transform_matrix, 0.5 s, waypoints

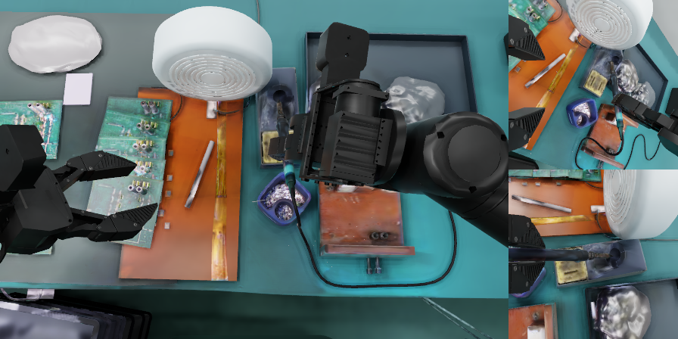R 481 -57 145, 24 20 -95, -10 -97 -23, 16. L 406 153 203, 34 -57 -75, -86 -51 0, 60. Camera 273 -3 753, 28 0 -96, 1 -100 1
right matrix: 0.966 -0.101 0.239 0.481 -0.151 -0.968 0.198 -0.057 0.212 -0.228 -0.951 0.145; gripper: 0.016
left matrix: 0.386 -0.858 0.340 0.406 -0.639 -0.514 -0.572 0.153 0.665 0.004 -0.747 0.203; gripper: 0.060

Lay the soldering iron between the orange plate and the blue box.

right matrix: 0.931 -0.070 0.359 0.426 -0.153 -0.966 0.208 -0.041 0.332 -0.248 -0.910 0.154; gripper: 0.000
left matrix: 0.386 -0.858 0.339 0.406 -0.639 -0.514 -0.572 0.153 0.665 0.004 -0.747 0.203
